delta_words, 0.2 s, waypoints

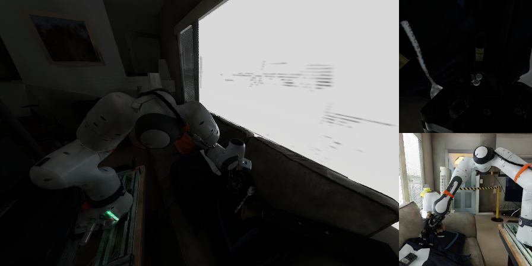R 227 655 525, 11 99 10, -39 -4 92, 40. Camera 794, 0 48 88, 100 0 0

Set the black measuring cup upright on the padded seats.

R left 17 up 4 near 7 tipaway 0 close 1
